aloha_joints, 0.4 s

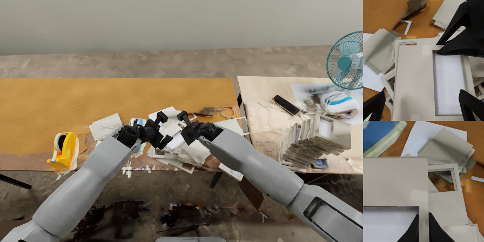R joints -25 -23 54 84 -35 -43 -3, 597 52 140, 48 45 -76, 68 -73 0, 10. L joints 8 38 -31 -98 20 38 24, 566 141 184, 48 -53 -70, -74 -68 0, 84. Torso joints -37. Base. Head 0 56. Camera 159 61 887, 56 0 -83, 0 -100 0
[0.147, 0.664, -0.535, -1.708, 0.354, 0.656, 0.412, 0.93, -0.442, -0.397, 0.944, 1.474, -0.617, -0.748, -0.047, 0.11, -0.037, 0.000, 0.000, 0.000, 0.000, 0.980]

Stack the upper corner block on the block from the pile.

[0.148, 0.664, -0.535, -1.708, 0.354, 0.656, 0.412, 0.95, -0.443, -0.398, 0.944, 1.477, -0.619, -0.747, -0.046, 0.00, -0.037, 0.000, 0.000, 0.000, 0.000, 0.980]
